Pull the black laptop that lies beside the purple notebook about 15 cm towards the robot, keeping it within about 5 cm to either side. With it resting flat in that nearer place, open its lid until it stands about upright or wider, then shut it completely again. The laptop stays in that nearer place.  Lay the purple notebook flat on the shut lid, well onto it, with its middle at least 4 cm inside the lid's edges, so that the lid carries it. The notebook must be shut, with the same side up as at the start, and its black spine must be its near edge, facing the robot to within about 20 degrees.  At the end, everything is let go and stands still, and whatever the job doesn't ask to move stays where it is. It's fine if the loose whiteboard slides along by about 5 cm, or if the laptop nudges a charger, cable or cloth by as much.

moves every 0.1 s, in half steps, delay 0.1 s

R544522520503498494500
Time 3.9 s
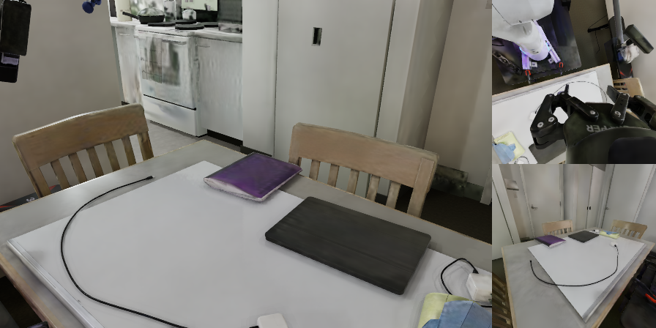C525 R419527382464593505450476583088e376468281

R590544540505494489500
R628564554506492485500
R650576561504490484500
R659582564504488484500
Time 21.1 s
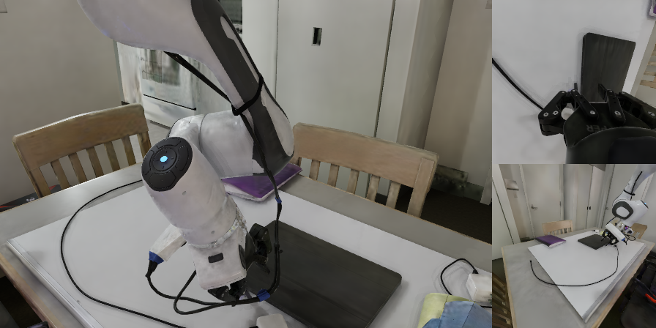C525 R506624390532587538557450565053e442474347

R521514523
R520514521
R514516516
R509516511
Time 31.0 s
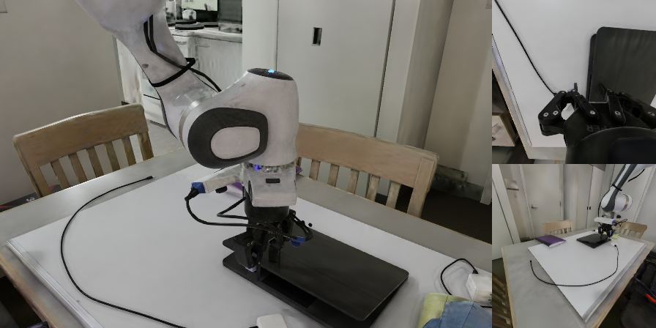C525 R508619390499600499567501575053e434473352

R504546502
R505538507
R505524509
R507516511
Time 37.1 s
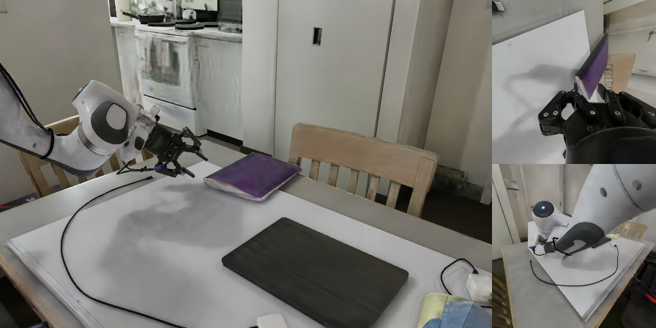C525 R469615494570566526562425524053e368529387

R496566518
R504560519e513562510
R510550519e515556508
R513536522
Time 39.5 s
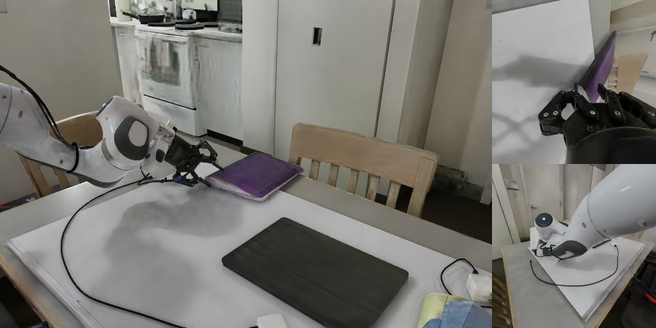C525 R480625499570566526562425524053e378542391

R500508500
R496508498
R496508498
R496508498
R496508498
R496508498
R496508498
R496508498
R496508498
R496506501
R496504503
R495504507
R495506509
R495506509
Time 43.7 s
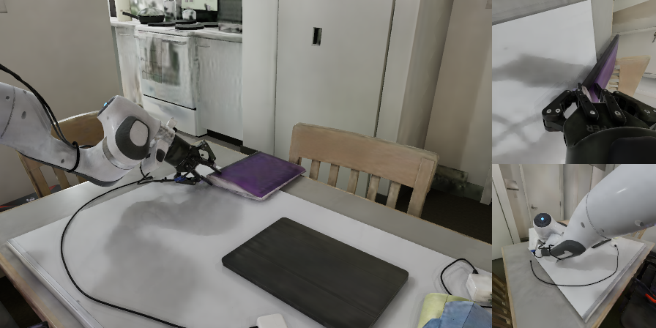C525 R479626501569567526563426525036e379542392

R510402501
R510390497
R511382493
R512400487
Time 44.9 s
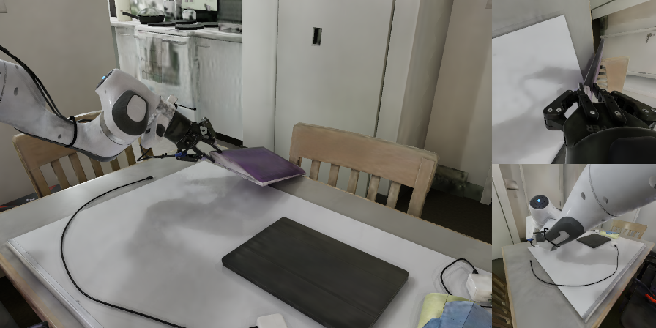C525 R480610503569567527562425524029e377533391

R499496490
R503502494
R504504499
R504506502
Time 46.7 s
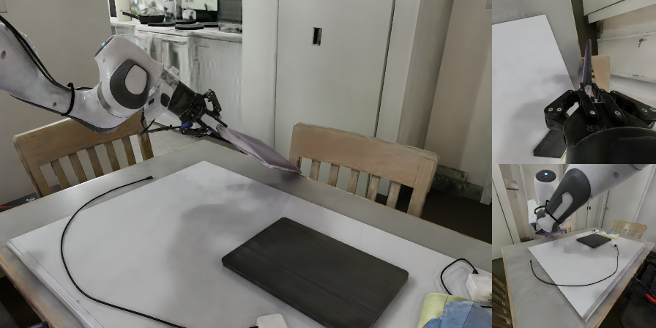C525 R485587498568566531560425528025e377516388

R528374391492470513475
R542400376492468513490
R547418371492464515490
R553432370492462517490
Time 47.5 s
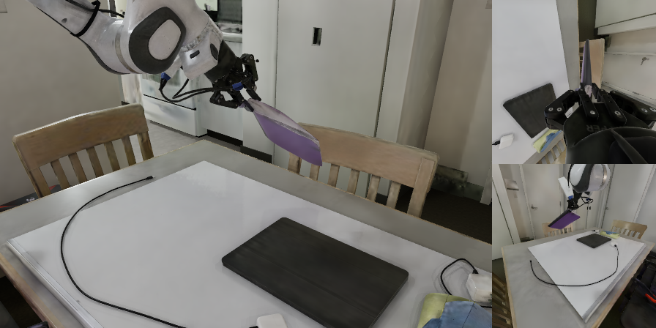C525 R505563467554575538557434549025e397476367

R546444373503456510490
R536464374505454509490
R516478403505464507490
R510492406505464505490
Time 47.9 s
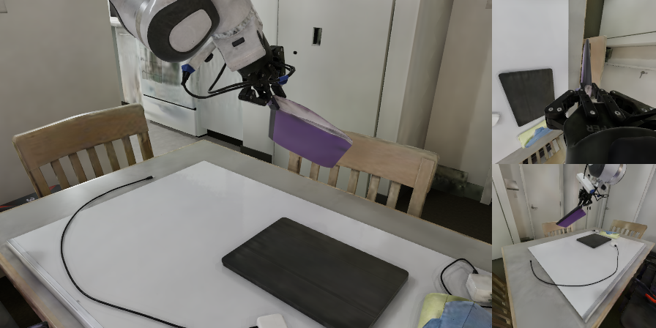C525 R518556446541578547549437561025e414464346

R496498439506472503490
R501512430506468503490
R499514443506474503490
R508520418510466501490
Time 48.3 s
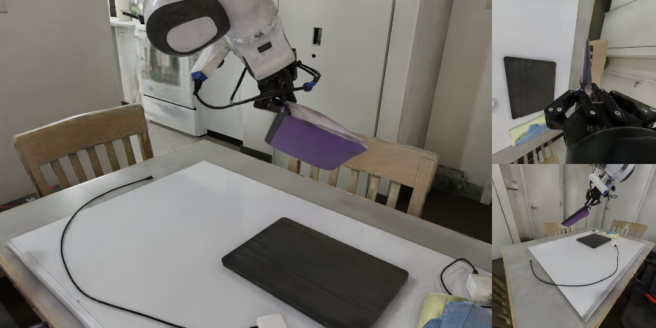C525 R521555434534577554540436566025e418461337

R517522395512460500490
R524526374516452500490
R532524361518450498490
R534520359520450499490
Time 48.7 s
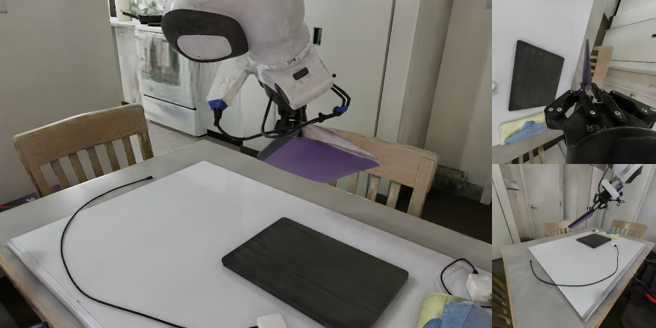C525 R526561418523576561527435571025e421460332

R533518365523450497490
R532518373523452497490
R537524382521454497490
R546528389519456496490
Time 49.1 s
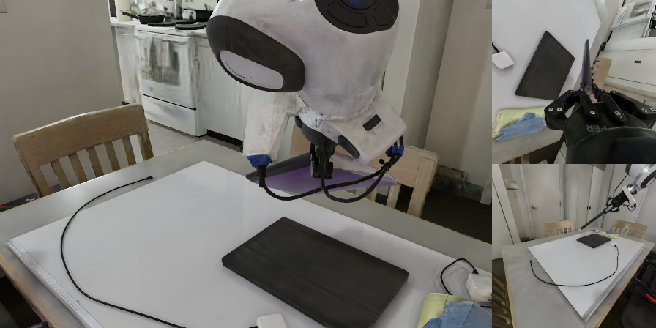C525 R530564394506570571509429569025e426460327

R549528413515464496490e587542549
R548528436511470495490e585546547
R538520473506480497490
R524512499504486499490
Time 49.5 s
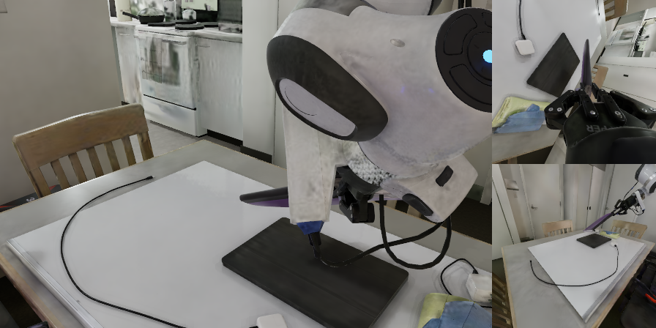C525 R535568377495565576496424565025e434464329

R514504516504492501490
R509498521504494501490
R508494517506496503490
R507492511506498503490
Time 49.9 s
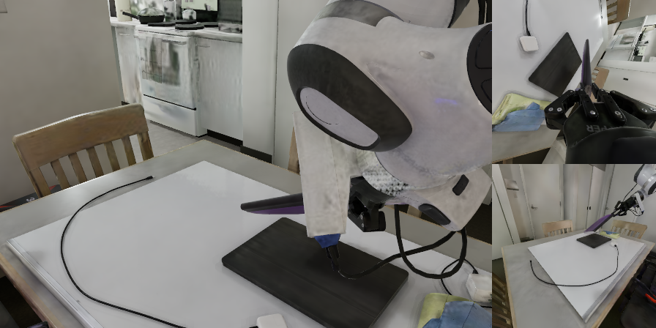C525 R536569376493566575493425565025e437466332

R509494507
R510498503
R506500501
hold
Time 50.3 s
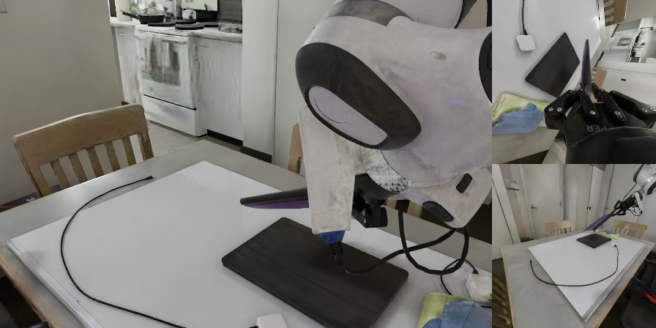C525 R537569378491564576493423564025e438466333

hold
hold
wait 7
R498536498508500499490
R499572494516500500490
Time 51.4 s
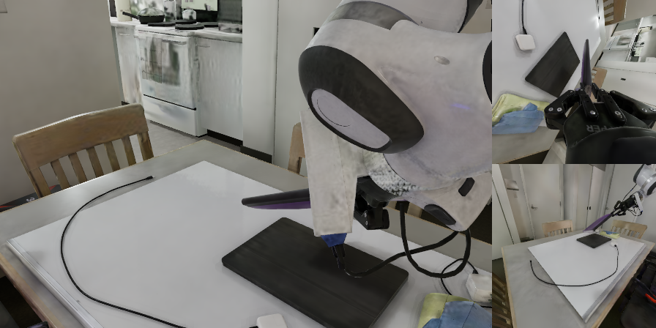C525 R538569378492563577493423563025e440468334

R498600484524500503490
R500618472528500505490
R502622468528500505490
R505616472526500505490
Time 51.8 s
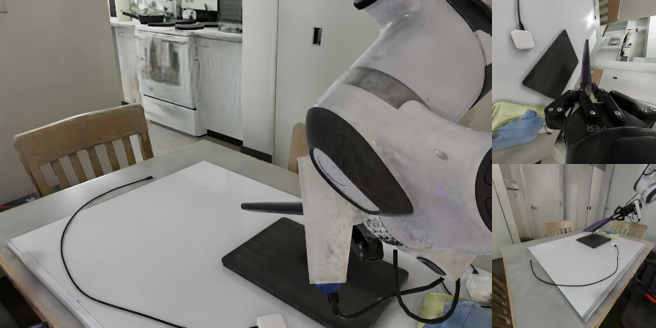C525 R537577377492555583493417555025e445472336

R509612479522498505490
R510608485518498504490
R509604491514498504490
R509602493510498503490
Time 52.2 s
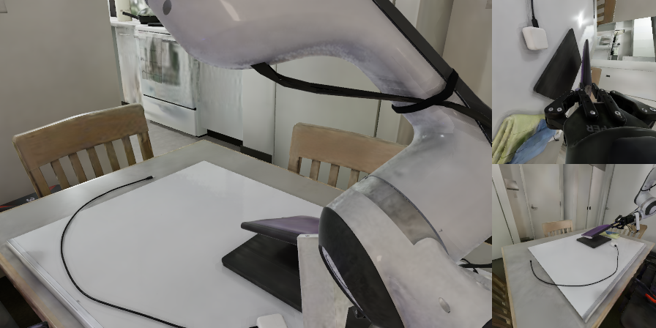C525 R537593372492544589495410544025e458482338

R507594495504496502490
R505588495
R503588492492498503490e534546498
R501592494484498502490e526540503
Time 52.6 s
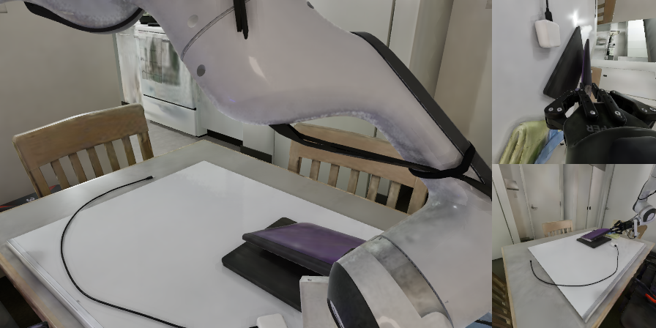C525 R538604372491539592495408538025e466491338

R499590496480498501514
R499590494476498501505
R497586494474498501509
R495580493476498501500
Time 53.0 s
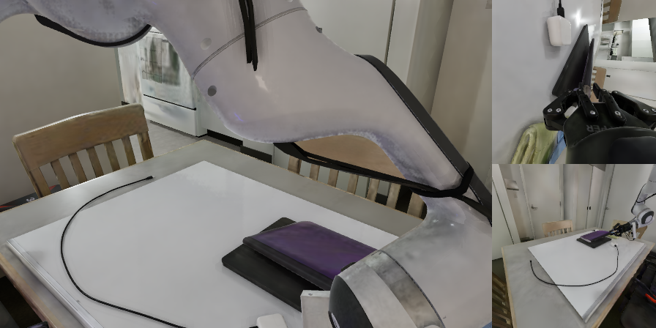C525 R539612371492543590494410542030e468495339

R493566495476498501507
R493558495478498501500
R493546495482498502500
R493538495486498502500
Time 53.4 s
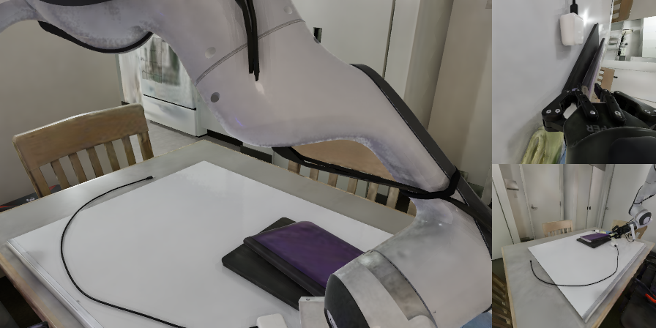C525 R539618371492549587493413548037e468497341

R491532491488498502500
R491532491487500504500
R491532489487500504500
R491530491487500504500
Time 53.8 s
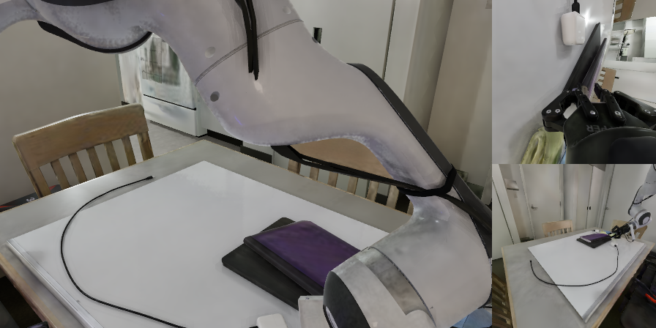C525 R539619372492550586493414550037e468497342

R491526493491498505500
R491518495493498505500
R492510497
R494508497
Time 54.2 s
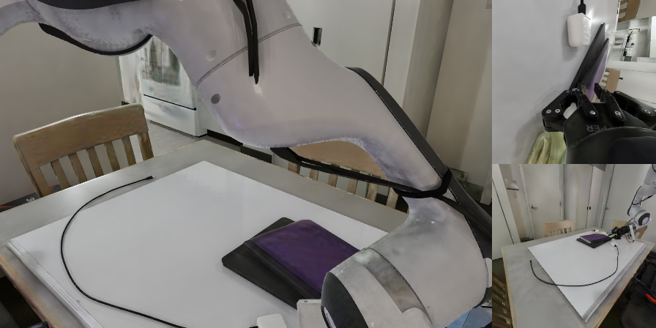C525 R539621371491553584494415553037e468497342

R494508497
R494508497
R496508498
R496508498
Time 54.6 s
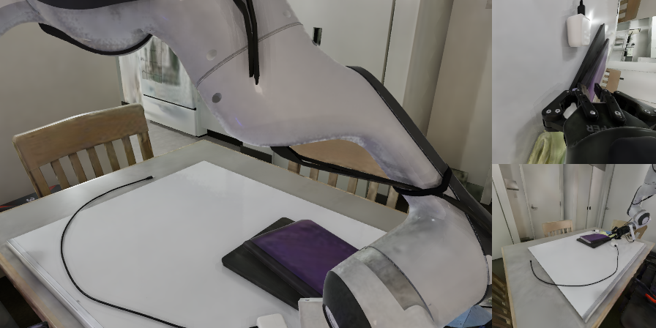C525 R539621371491554584494416553037e468497342

R496506498
R496506498
R496506498
R496506498
R496506498
R497500490
R499492480
R499478464500500500511
R502462450500500500511
R506436434500502500528
R508414424502504498519
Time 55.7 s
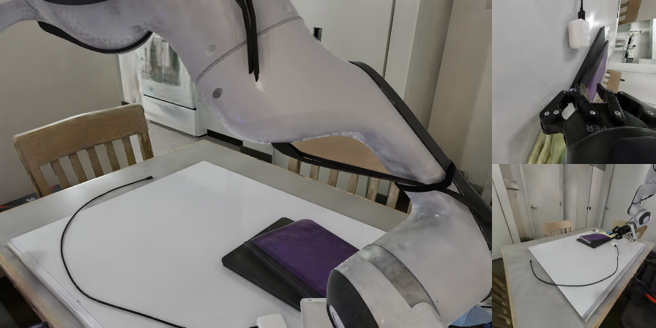C525 R538621367489556582494417555048e468496341

R510380437508504499536
R508354451512504498527
R504356468512504498521
R499368480512504498512
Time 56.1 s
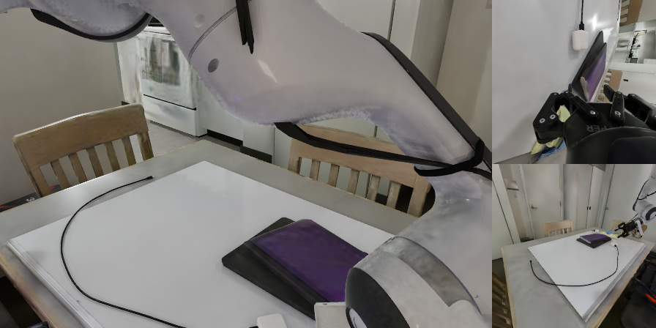C525 R540612356489559580494419558081e466492338

R493400495514504500500
R488430502514502500500
R487450508512502500500
R487460508512502500500
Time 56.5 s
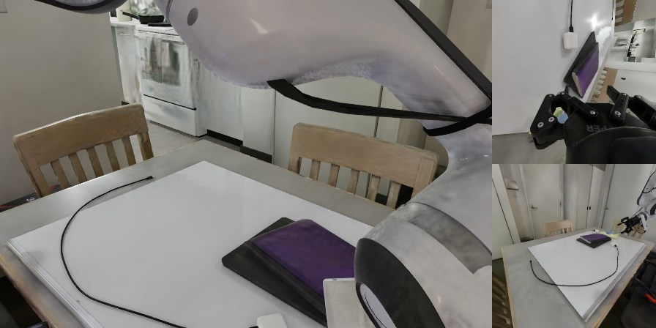C525 R541602354490558581494419558089e463486335

R491460509512502500500
R493460509512500500500
R495462507510502497500
R500470502508502497500
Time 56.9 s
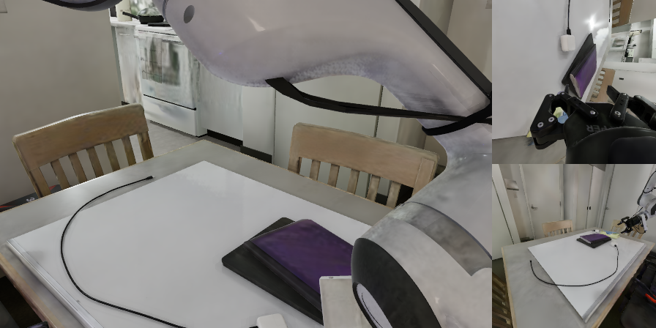C525 R540600354489556582495417556089e462485335

R500480500
R502492500
hold
R504506502
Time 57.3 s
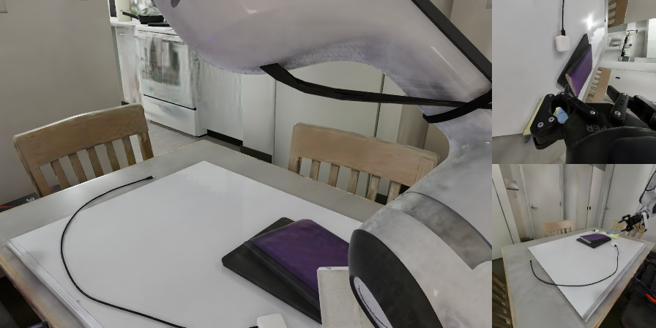C525 R539596354490554584494416554089e461483334

R504506502
R504506501
R504506501
R504506501
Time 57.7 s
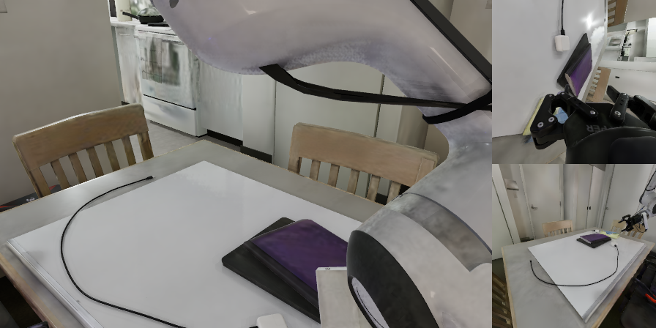C525 R539596355491554584495416553089e461483334

R504508501
R502508500
R502508500
R502506498
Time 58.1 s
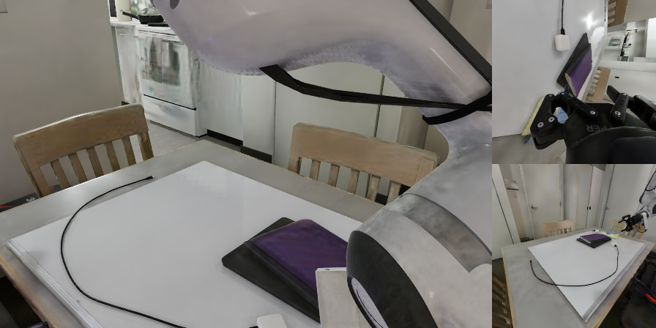C525 R539597355491553584494415553089e461483334

R504504499
R504502499
R504500499
R504498499
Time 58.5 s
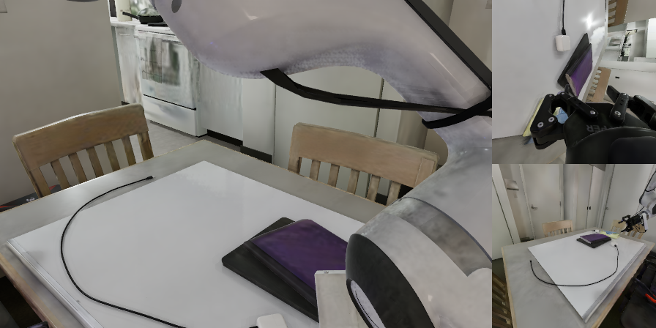C525 R539597355491554584494416553089e461484334

R504498499
R504500501
hold
hold
hold
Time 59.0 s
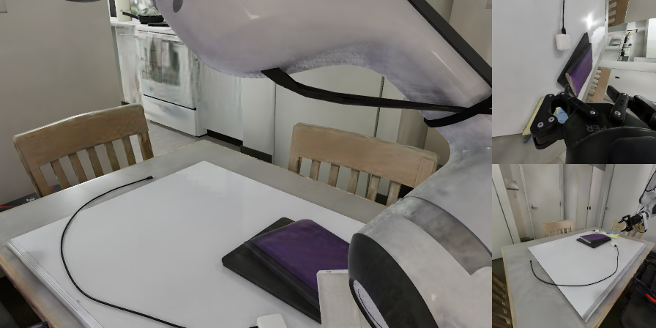C525 R540597355491554584494416553089e461484334

hold
hold
hold
hold
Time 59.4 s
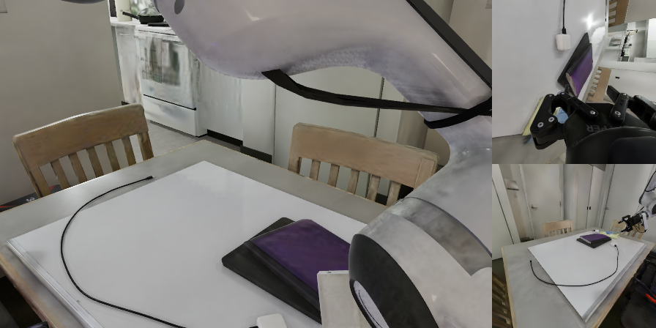C525 R540598355491554584494416553089e461484334

hold
hold
hold
hold
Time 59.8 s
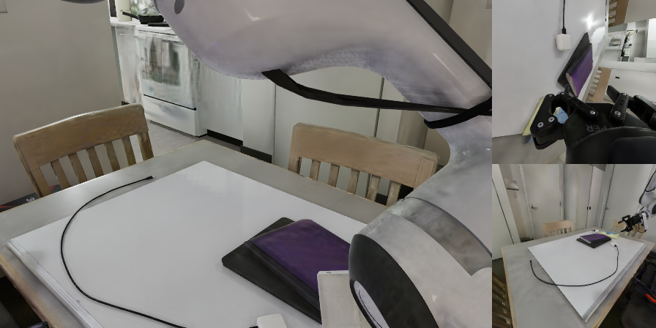C525 R540598355491554584494416553089e461484334

hold
hold
hold
hold
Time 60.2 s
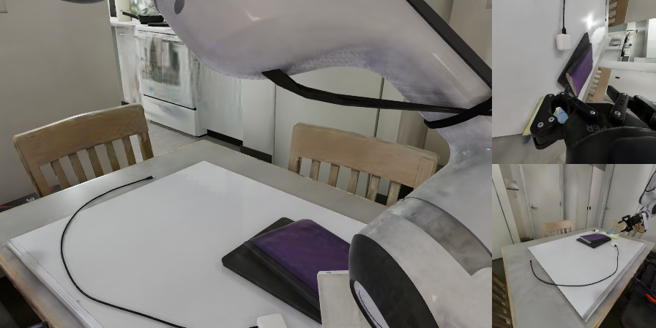C525 R540598355491554584494416553089e461484334

done
